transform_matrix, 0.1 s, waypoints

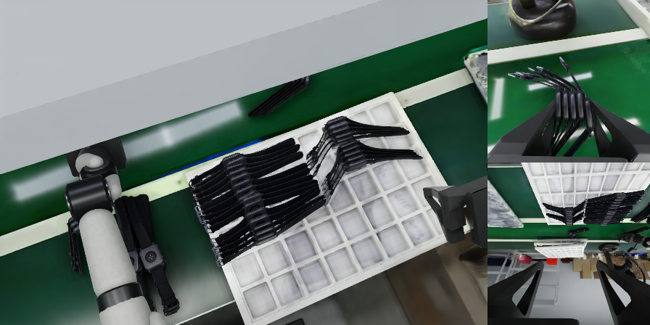R 281 -244 357, 58 0 -81, -2 100 -1, 89. L 646 228 52, 70 -13 -70, -17 -99 1, 50. Camera 225 71 891, 31 -11 -94, -34 -94 0
right matrix: -0.812 -0.020 0.583 0.281 -0.023 1.000 0.002 -0.244 -0.583 -0.011 -0.812 0.357; gripper: 0.089
left matrix: 0.690 -0.170 0.704 0.646 -0.109 -0.985 -0.131 0.228 0.716 0.013 -0.698 0.052; gripper: 0.050

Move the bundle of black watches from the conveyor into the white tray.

left matrix: 0.679 -0.173 0.714 0.626 -0.125 -0.985 -0.120 0.200 0.724 -0.008 -0.690 0.125; gripper: 0.044
